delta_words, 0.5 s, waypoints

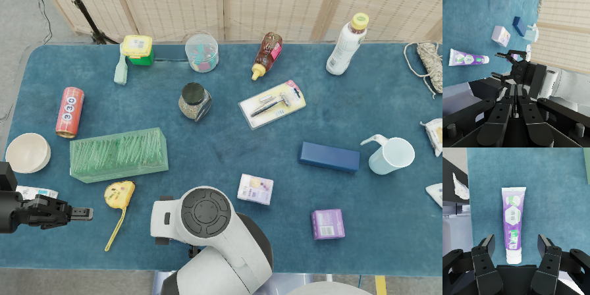R -81 752 55, -15 99 1, 4 -1 100, 58. L -285 600 67, 93 38 1, 37 -90 23, 1. Camera 870, -2 95 32, 100 3 0

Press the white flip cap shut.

done
